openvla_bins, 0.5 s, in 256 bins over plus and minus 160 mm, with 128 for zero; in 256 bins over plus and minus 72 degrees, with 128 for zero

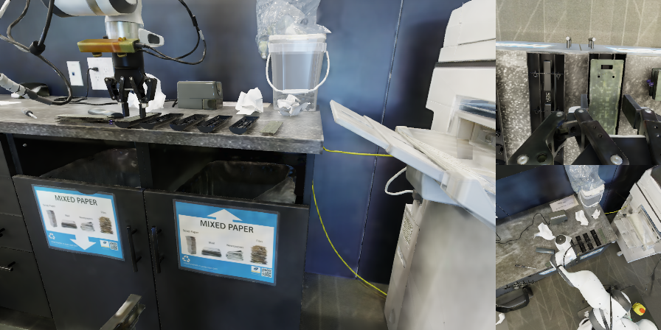R -307 -140 758, -2 96 29, -98 -7 18, 47. Camera 149, 1 -94 -33

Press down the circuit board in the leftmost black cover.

130 113 132 131 129 128 125
